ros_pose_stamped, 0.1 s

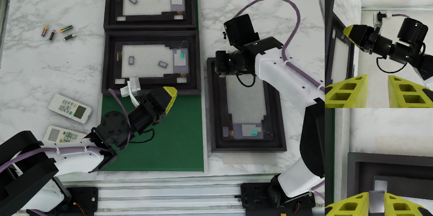R 379 -178 62, 33 13 -93, 4 -99 -12, 15. L 259 -18 166, 63 -78 -2, 1 -3 100, 19. Camera -1 -2 856, 30 2 -95, -2 -100 -3
right_pose: {position: {x: 0.3792, y: -0.1781, z: 0.0621}, orientation: {x: -0.983, y: -0.009, z: -0.169, w: 0.064}}
right_gripper: {position: 0.0153}
left_pose: {position: {x: 0.2587, y: -0.0184, z: 0.1660}, orientation: {x: 0.676, y: 0.234, z: 0.236, w: 0.658}}
left_gripper: {position: 0.0195}

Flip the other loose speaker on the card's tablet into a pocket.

right_pose: {position: {x: 0.3796, y: -0.1784, z: 0.0606}, orientation: {x: -0.984, y: -0.008, z: -0.169, w: 0.061}}
right_gripper: {position: 0.0089}
left_pose: {position: {x: 0.2587, y: -0.0184, z: 0.1660}, orientation: {x: 0.676, y: 0.234, z: 0.235, w: 0.658}}
left_gripper: {position: 0.0200}
